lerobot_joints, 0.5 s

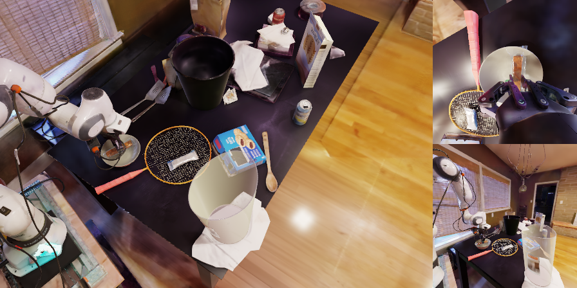R joints 20 11 -3 -150 1 161 28, 405 127 59, -2 0 -100, 20 98 -1, 26. Camera 236 -654 1174, 37 38 -85, 72 -69 0
{"j1.pos": 20.3, "j2.pos": 11.5, "j3.pos": -3.2, "j4.pos": -150.3, "j5.pos": 0.7, "j6.pos": 160.9, "j7.pos": 28.5, "grip.pos": 29}

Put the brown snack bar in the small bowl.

{"j1.pos": 20.8, "j2.pos": 11.4, "j3.pos": -3.4, "j4.pos": -150.9, "j5.pos": -0.6, "j6.pos": 162.5, "j7.pos": 30.4, "grip.pos": 45}
